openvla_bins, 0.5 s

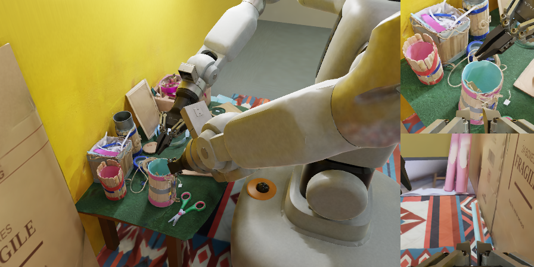R -112 47 907, -39 83 -40, -90 -27 33, 7. L -62 81 804, -36 22 90, 84 -33 42, 15. Camera 789, 0 -79 -62

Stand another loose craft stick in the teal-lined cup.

134 146 151 179 116 94 26 128 128 128 128 128 128 38
